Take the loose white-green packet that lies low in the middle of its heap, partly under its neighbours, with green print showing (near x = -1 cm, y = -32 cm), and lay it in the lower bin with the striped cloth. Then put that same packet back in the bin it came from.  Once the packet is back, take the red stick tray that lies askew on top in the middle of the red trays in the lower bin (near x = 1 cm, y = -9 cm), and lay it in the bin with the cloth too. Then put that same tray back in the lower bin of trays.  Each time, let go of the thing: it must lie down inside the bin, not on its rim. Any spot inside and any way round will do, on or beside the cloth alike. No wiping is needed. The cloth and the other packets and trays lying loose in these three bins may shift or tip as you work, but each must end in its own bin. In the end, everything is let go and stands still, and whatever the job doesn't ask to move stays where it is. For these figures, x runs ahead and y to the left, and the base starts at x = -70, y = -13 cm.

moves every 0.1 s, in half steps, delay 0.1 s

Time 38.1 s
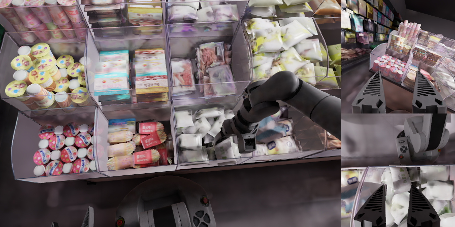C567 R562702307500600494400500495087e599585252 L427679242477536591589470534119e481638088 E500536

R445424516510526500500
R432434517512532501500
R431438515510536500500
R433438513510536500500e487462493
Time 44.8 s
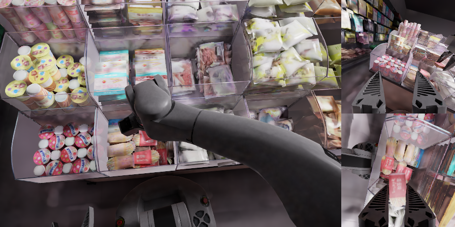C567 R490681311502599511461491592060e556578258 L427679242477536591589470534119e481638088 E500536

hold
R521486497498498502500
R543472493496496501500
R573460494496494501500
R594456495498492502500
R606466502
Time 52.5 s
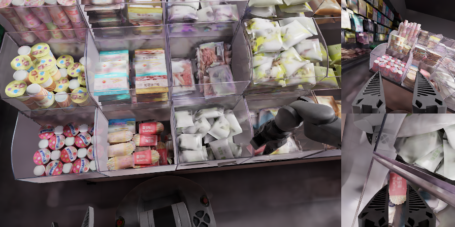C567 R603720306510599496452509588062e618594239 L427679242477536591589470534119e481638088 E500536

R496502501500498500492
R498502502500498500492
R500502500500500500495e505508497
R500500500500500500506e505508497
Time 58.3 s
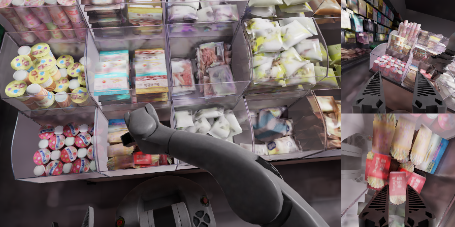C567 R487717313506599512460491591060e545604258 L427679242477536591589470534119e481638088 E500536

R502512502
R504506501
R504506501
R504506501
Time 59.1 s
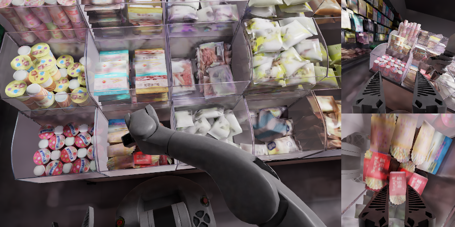C567 R487718313506599512460491591060e545605258 L427679242477536591589470534119e481638088 E500536

hold
R500502500500500500514
R500502500500500500507
hold
hold
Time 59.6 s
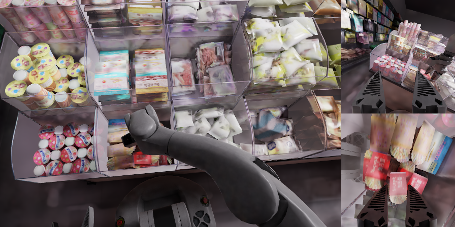C567 R487719313506599513460491591068e545605258 L427679242477536591589470534119e481638088 E500536

hold
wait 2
R499462496
R496424491
R492394492
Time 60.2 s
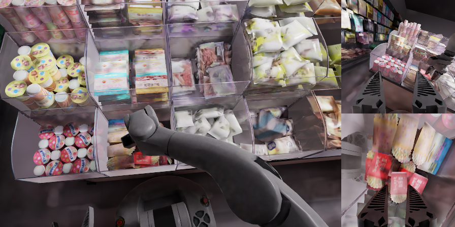C567 R487715312507599513459491591067e545602258 L427679242477536591589470534119e481638088 E500536

R492386492
R492382490
R492382490
R495426495e507464497
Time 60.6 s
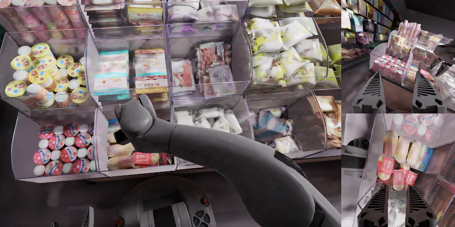C567 R486694310507599513459491591067e547589258 L427679242477536591589470534119e481638088 E500536

R498470500e506492501
R504496499
R501500496
R499498496
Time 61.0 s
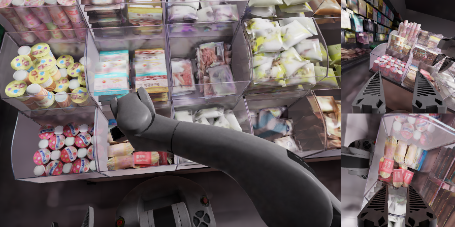C567 R485688310506599513459490591067e548585258 L427679242477536591589470534119e481638088 E500536

R499498496
hold
hold
hold
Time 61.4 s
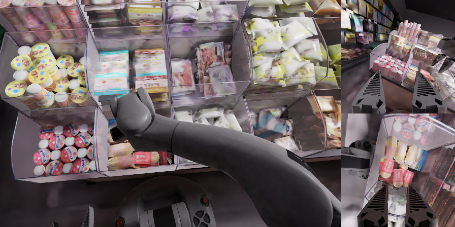C567 R485688309506599513460491591067e548585258 L427679242477536591589470534119e481638088 E500536

hold
hold
hold
hold
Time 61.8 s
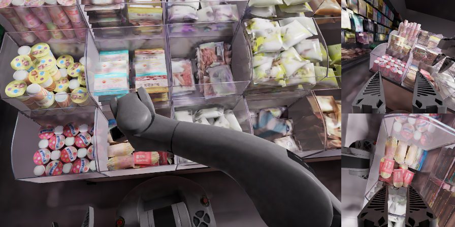C567 R485688309506599513460491591067e548585258 L427679242477536591589470534119e481638088 E500536

hold
hold
hold
hold
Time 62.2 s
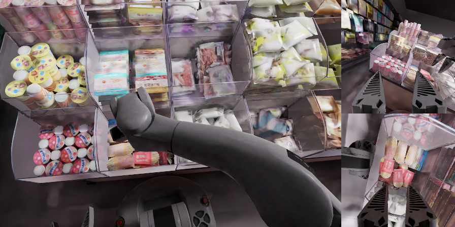C567 R485688309506599513460491591067e548585258 L427679242477536591589470534119e481638088 E500536

hold
hold
hold
hold
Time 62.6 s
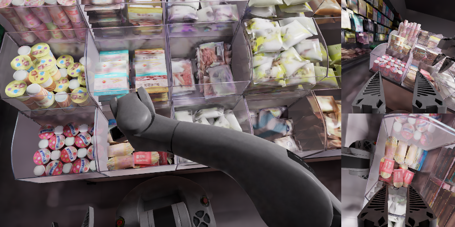C567 R485688309506599513460491591067e548585258 L427679242477536591589470534119e481638088 E500536

done
